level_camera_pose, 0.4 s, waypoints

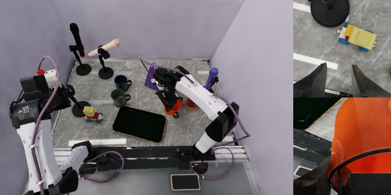R 128 666 334, -5 100 2, 86 3 51, 8. L -357 558 308, -18 72 67, 96 -1 27, 30. Camera 858, 2 86 51, 100 -2 0
R532667334495600502586503551008 L411639327482572567596499527030

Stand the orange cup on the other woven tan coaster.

R553658353494599516543488590000
